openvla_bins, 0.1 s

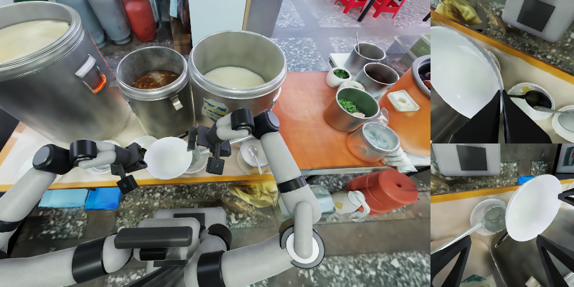R -44 25 579, -46 45 76, -89 -21 -42, 89. L -246 75 608, 34 34 88, -86 48 15, 2. Base. Camera 807, 2 -49 -87

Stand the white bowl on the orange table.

128 128 128 128 128 128 253 131 129 129 127 130 131 0 128 128 128
